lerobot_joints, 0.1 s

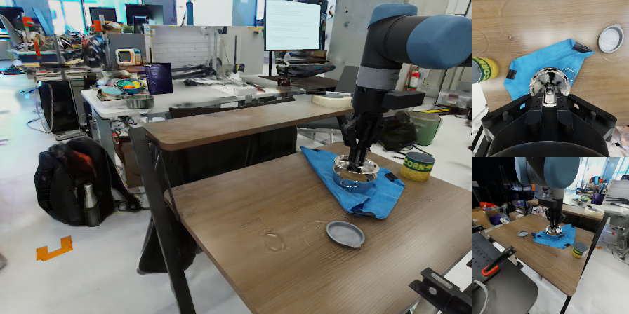R joints -202 -51 98 -138 -90 158, 638 -113 79, 0 0 -100, 1 100 0, 16. Camera 275 434 340, 77 -47 -43, -50 -86 4
{"j1.pos": -201.9, "j2.pos": -50.6, "j3.pos": 98.3, "j4.pos": -137.9, "j5.pos": -89.9, "j6.pos": 158.4, "grip.pos": 19}

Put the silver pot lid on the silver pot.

{"j1.pos": -201.9, "j2.pos": -50.5, "j3.pos": 98.4, "j4.pos": -137.9, "j5.pos": -89.8, "j6.pos": 158.4, "grip.pos": 0}
